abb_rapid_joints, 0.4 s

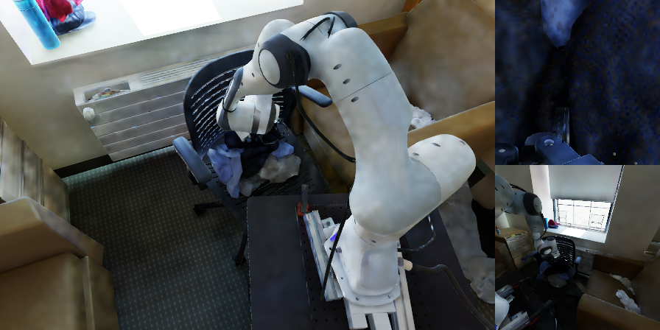R joints 30 60 2 -108 37 183 52, 549 265 126, 20 11 -97, 84 48 23, 76. Camera -266 313 1147, 54 -3 -84, -6 -100 0
MoveAbsJ [29.6,60.0,1.6,-107.8,36.9,182.6,51.6], vmax, fine, tool0;
g_MoveTo 75.6;

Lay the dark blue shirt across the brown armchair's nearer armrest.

MoveAbsJ [26.9,68.2,4.2,-100.3,35.6,185.2,50.0], vmax, fine, tool0;
g_MoveTo 76.0;
